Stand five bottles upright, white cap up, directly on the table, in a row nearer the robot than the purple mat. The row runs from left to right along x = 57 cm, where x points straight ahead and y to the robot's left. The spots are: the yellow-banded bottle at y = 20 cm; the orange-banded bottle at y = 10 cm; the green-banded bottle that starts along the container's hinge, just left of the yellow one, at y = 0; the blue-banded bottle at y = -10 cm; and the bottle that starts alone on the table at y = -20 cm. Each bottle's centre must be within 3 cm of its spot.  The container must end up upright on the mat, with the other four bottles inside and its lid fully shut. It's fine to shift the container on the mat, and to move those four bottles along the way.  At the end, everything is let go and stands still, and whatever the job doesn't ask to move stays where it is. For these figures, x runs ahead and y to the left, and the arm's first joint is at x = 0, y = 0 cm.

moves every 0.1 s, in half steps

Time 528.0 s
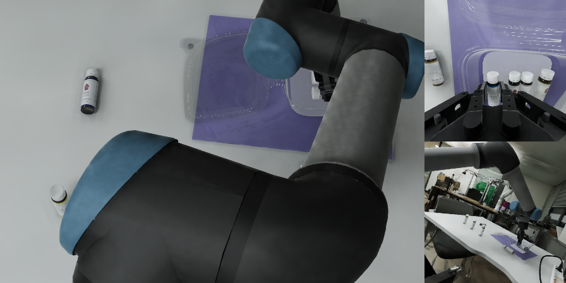C561 R547742409526596490495511599022

R501406502
R501412502
R501432504
R501448504
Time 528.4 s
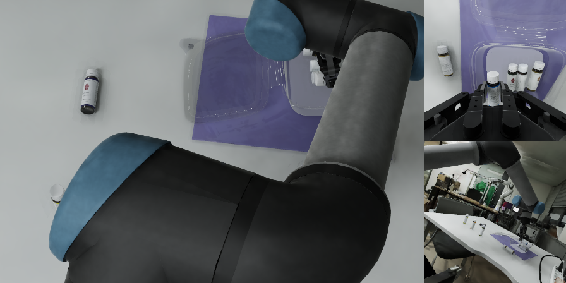C561 R547731409526596490495511599022

R501464504
R501478502
R501486502
R501490502
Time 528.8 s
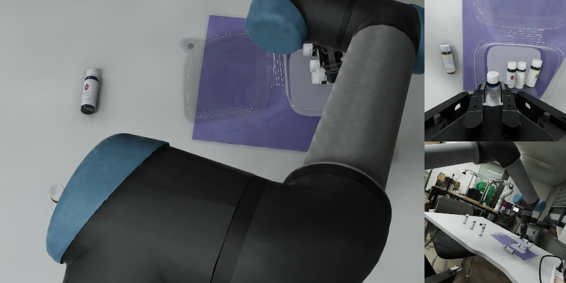C561 R547728409526596490495511599022

R501492502
R501494502
R501494502
R501496502
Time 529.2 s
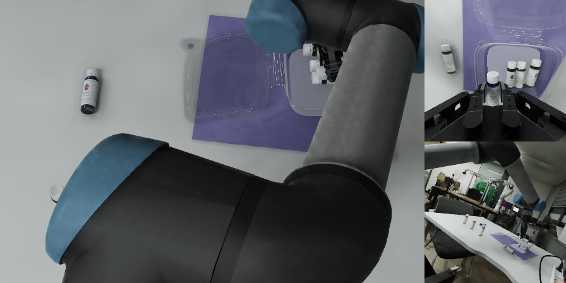C561 R547728409526596491495511599022

hold
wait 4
R496498495501500504490
R495496491500500508490
R485488475502502522490
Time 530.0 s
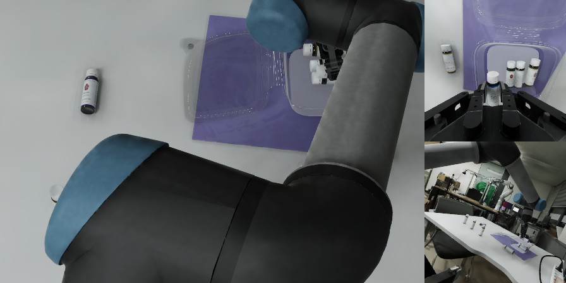C561 R547727409525596491495510599022

R478482461504504534490
R465472437505508553490
R454464422507510567490
R446458405507512581490
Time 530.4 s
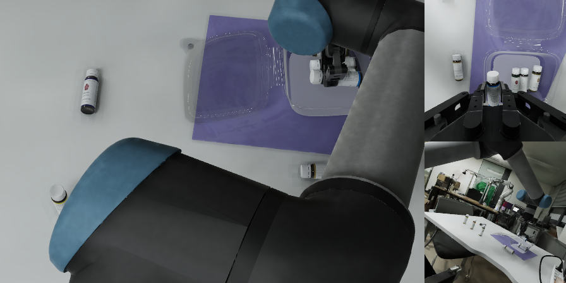C561 R544724404510599493496508600022

R441454396509514589490
R437456389509516597490
R434460386510516599490
R433470384511516601490
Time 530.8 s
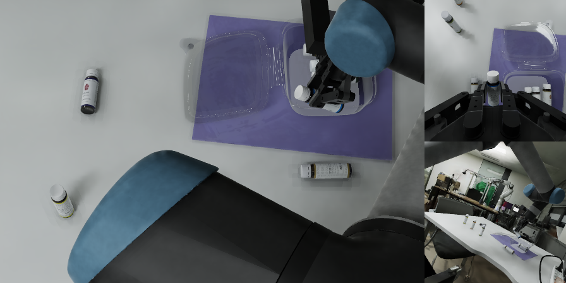C561 R536718390468595497500503600022

R431480385511516603490
R433494384511518603490
R434504386511518603490
R437514389511518601490
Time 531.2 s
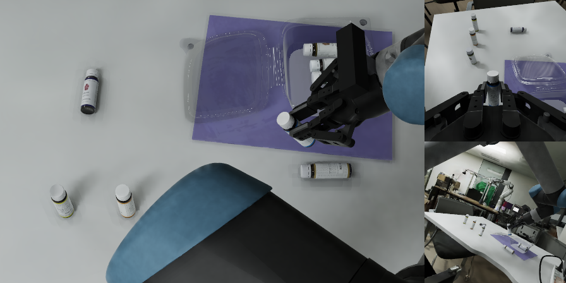C561 R528717376432573504506500600022

R439520391510518599490
R444528402509516589490
R451536410509516581490
R461554430506512563490
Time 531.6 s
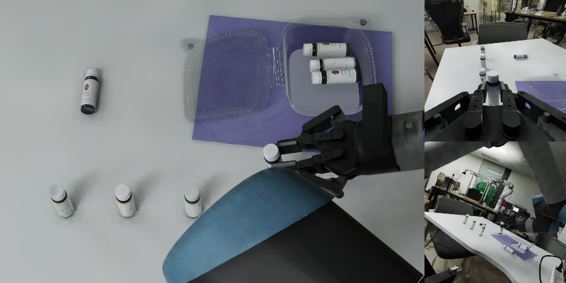C561 R522719365412546510511499599022

R470572448504510549490
R482588466501506533490
R488598479500504521490
R492592486499504511490
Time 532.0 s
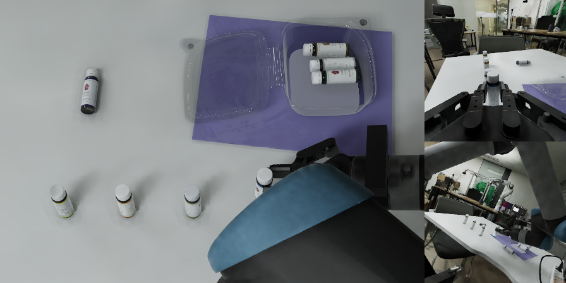C561 R519728360405528514515499599022

R493584492500502506490
R494566493
R496552495
R497536497
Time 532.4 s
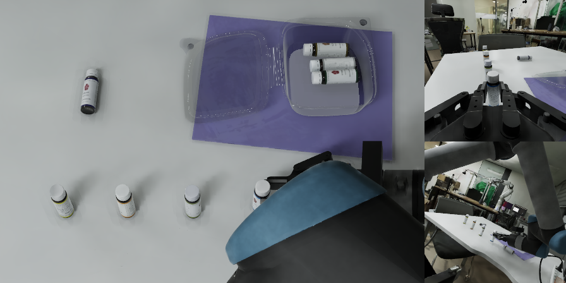C561 R519736359405527515515499599022

R497526497
R497518497
R497512497
R497510497
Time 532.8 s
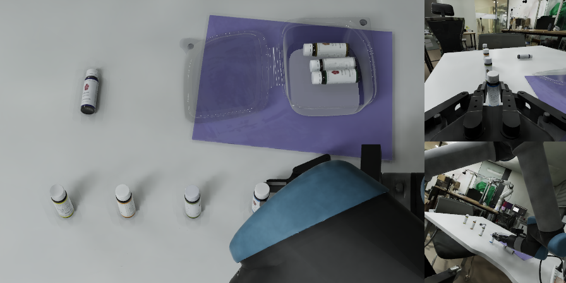C561 R519737359405527515515499599022

R497508497
R497508497
R497506497
R499504498
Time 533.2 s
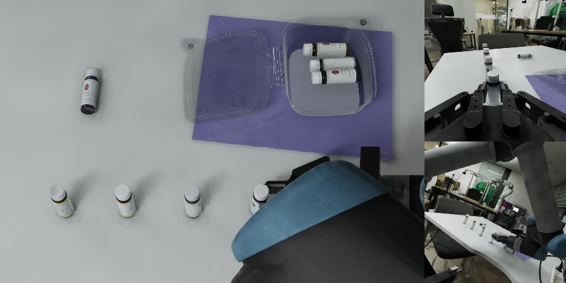C561 R518738359405526515515500599022

hold
hold
hold
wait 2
R500498500500500500521
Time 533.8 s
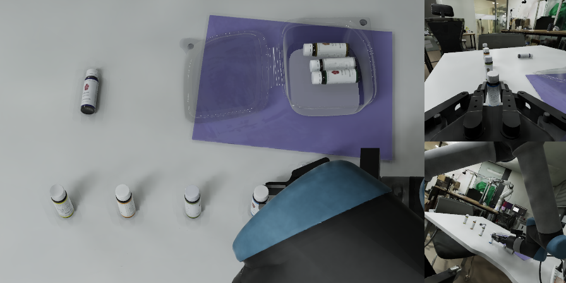C561 R518739359405526515515500599022

R500498500500500500521
R500498500500500500521
R500498500500500500521
R510492499500500500513
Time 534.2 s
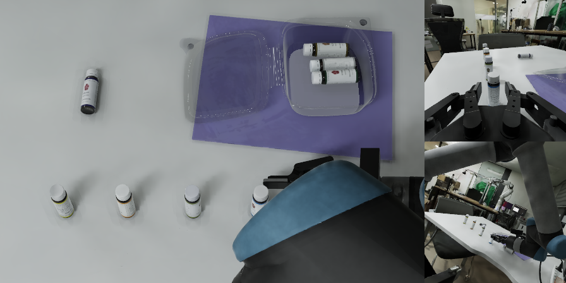C561 R518739359405526515515500599043

R518488499
R539476497499500498500
R557464494501500496500
R561464501499498482510
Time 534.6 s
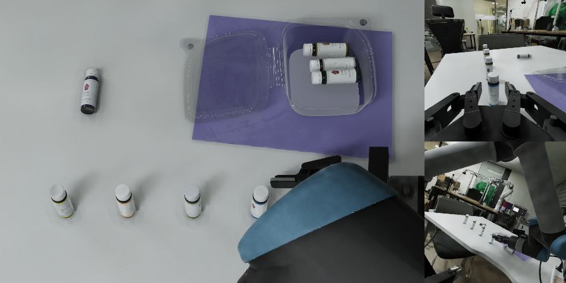C561 R521737358405526515516500599042

R563464509499496467510
R559472523497494445510
R556476534495492424510
R554480543494490408500
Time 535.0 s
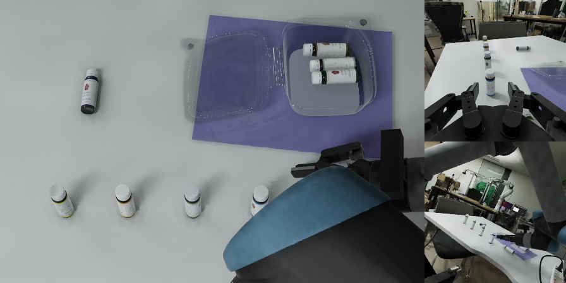C561 R529733360411544512513499599052

R554480551493488396500
R557480554493488390500
R558478558494488385500
R558478556494490387500
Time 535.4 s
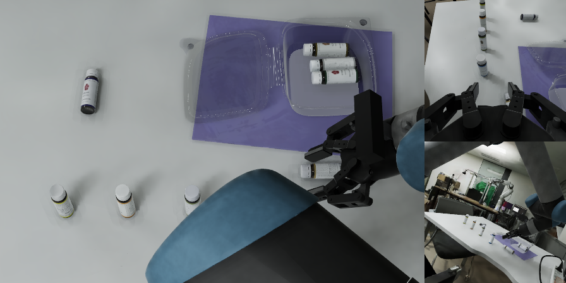C561 R535732366438578505506498600052

R556476557495490391500
R550476550496490401500
R544478545497492411500
R538480537497494426500
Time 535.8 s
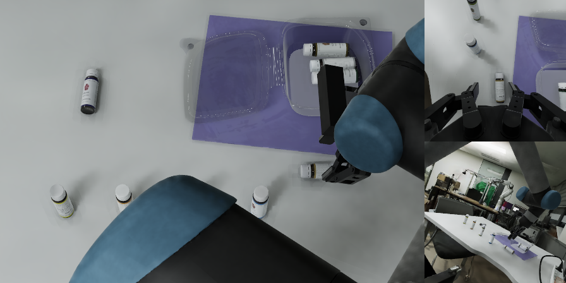C561 R542730371475597501501499600052

R530482533497494438500
R521486523499496454500
R516488518499496467500
R508492512500498479500
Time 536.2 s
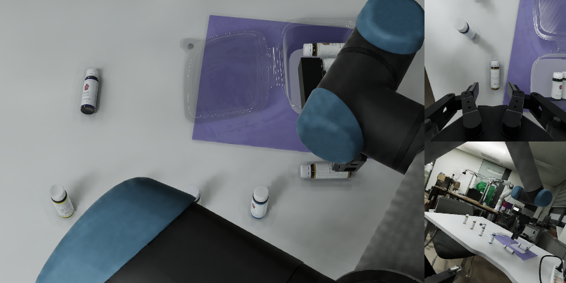C561 R545729374495600500499500600052

R504494507501498487500
R501496504500500494500
R499496502
R499496502
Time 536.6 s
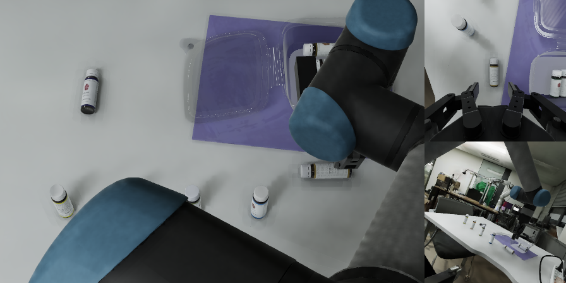C561 R546729375500600500498500600052

hold
hold
hold
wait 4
R498512501500500500486
